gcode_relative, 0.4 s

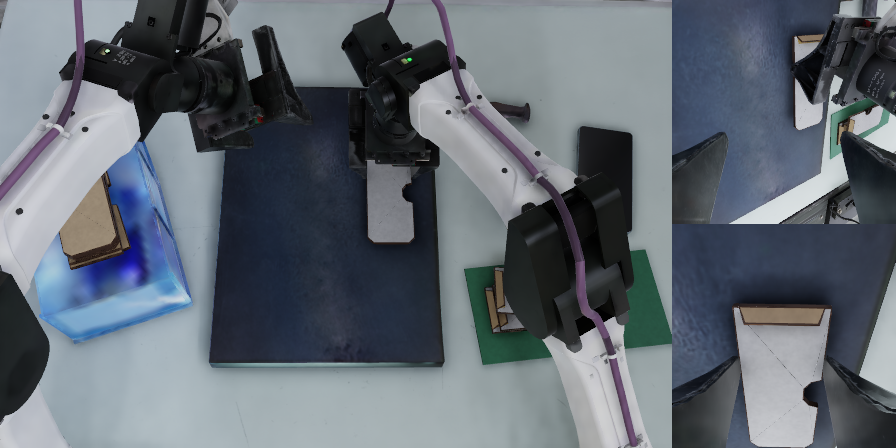R 436 -61 46, 27 1 -96, 2 -100 -1, 62. L 421 85 177, 42 -51 -75, 3 -82 57, 84. Camera -4 2 880, 39 1 -92, 2 -100 0

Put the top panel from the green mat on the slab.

T1 G91 G1 X0.0 Y0.3 Z0.1 A-0.1 B-0.2 C0.2 S49.9
T2 G91 G1 X0.0 Y0.0 Z0.0 A0.0 B0.0 C0.0 S83.6
